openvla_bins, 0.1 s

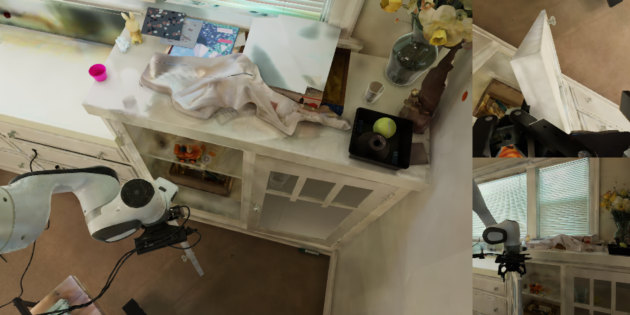R -235 207 1031, -5 38 93, -96 25 -16, 88. Camera 887, 0 -45 -89

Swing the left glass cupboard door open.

119 131 126 125 130 130 255
